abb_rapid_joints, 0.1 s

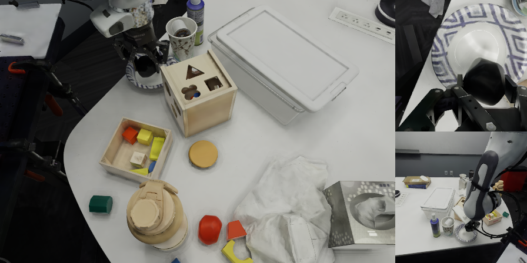R joints 32 40 -5 -136 34 176 94, 417 162 69, -1 0 -100, 98 -17 -1, 57. Camera 530 -327 612, 2 46 -89, 100 -6 0
MoveAbsJ [31.9,40.1,-4.6,-136.4,33.5,175.8,93.9], vmax, fine, tool0;
g_MoveTo 57.2;

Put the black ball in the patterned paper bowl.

MoveAbsJ [29.6,43.9,-2.2,-134.5,34.0,178.1,93.0], vmax, fine, tool0;
g_MoveTo 17.7;
